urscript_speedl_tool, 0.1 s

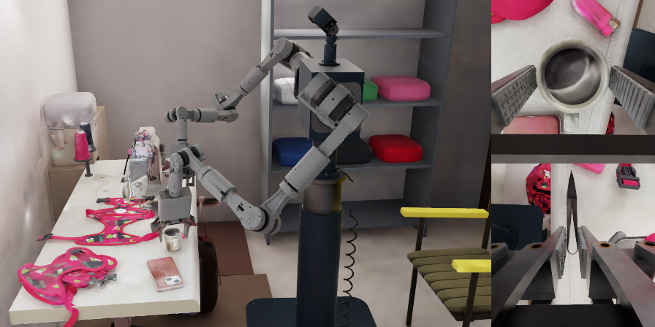R -227 774 1748, 5 87 -49, -100 0 -10, 12. L -234 798 1494, -12 93 35, 94 -1 33, 73. Base. Camera 846, 0 34 94, 100 0 0

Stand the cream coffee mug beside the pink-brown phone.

speedl(in_tool([0.000, 0.000, 0.000, 0.00, 0.00, 0.00]), a=5) # right
rq_move(234) # right
speedl(in_tool([0.028, 0.005, -0.050, 0.00, 0.00, 0.00]), a=5) # left
rq_move(0) # left
set_base([0.000, 0.000, 0.00])
